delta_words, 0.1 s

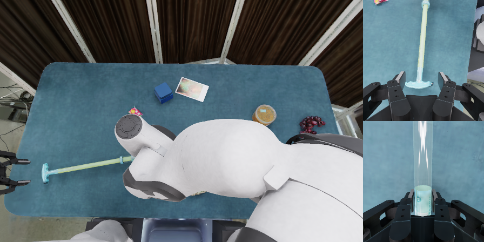R -126 809 167, 0 100 -1, 18 -1 -98, 25. L -509 699 86, 48 86 14, 24 2 -97, 55. Camera 864, 1 93 36, 100 -1 0

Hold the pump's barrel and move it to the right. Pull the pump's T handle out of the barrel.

R right 101 up 6 away 4 cw 3 close 25 L right 4 down 2 near 7 tipnear 1 cw 1 open 1
